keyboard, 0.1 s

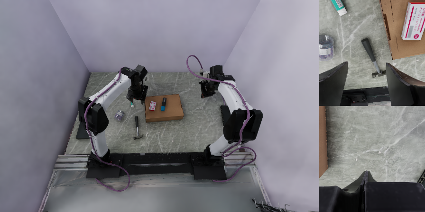R 298 694 500, -11 89 45, 97 1 23, 0. L -123 694 452, 2 98 22, 98 2 -18, 61. Camera 855, 2 86 52, 100 -2 0

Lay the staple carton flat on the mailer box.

-
